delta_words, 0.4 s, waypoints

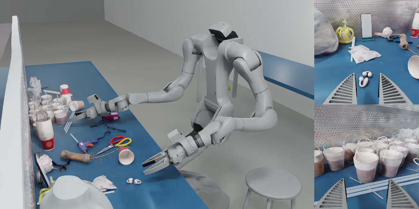R -510 767 1875, -92 35 20, 22 0 98, 94. L -46 752 1257, -89 44 -13, -15 -1 99, 51. Base. Camera 818, 0 34 94, 100 0 0

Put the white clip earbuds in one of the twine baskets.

R tipaway 0 close 1 L left 6 down 8 near 5 tipnear 1 cw 3 tipleft 1 close 5 B500500500
